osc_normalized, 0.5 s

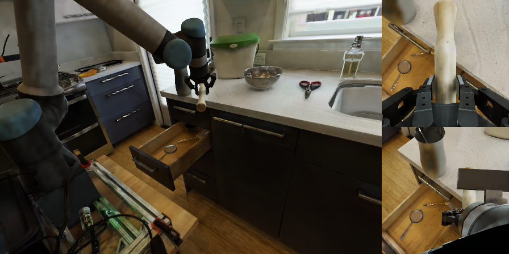R 607 -119 72, 32 24 -92, 59 -81 -1, 32. Camera -5 -643 367, 60 62 -51, 65 -74 -14

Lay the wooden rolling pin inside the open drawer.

[-0.835, 0.223, -0.187, -0.036, 0.126, -0.414, 0.99]
